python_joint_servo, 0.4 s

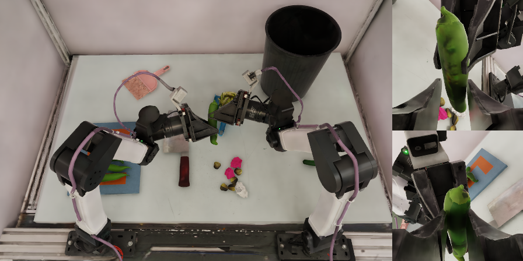R joints 19 104 47 60 -55 51, 340 -22 197, 26 96 3, 65 -15 -75, 20. L joints -29 107 41 66 45 -42, 310 -20 164, 29 -96 2, -73 -20 66, 30. Camera -174 6 968, 51 3 -86, 2 -100 -2
right.servo_j([0.338, 1.817, 0.812, 1.050, -0.966, 0.886])
right.gripper.move(0.020)
left.servo_j([-0.504, 1.861, 0.712, 1.159, 0.781, -0.731])
left.gripper.move(0.030)

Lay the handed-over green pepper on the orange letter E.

right.servo_j([0.337, 1.817, 0.808, 1.041, -0.960, 0.886])
right.gripper.move(0.010)
left.servo_j([-0.509, 1.861, 0.712, 1.155, 0.781, -0.731])
left.gripper.move(0.007)
